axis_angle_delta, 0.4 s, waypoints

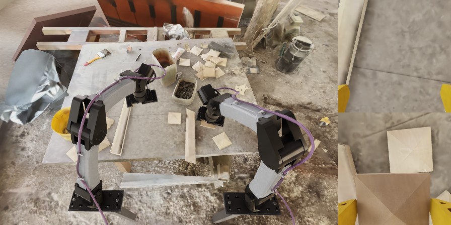R 353 -171 78, 33 -6 -94, -25 -97 -3, 69. L 438 155 103, 31 7 -95, 24 -97 1, 90. Camera -121 -6 843, 56 3 -83, 2 -100 -2

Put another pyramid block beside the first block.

right position: -1.9 16.2 1.0; rotation: -0.01 -0.12 0.99 10.2; gripper: 5.7
left position: 4.1 16.9 0.9; rotation: -0.15 0.08 0.99 15.9; gripper: 9.1
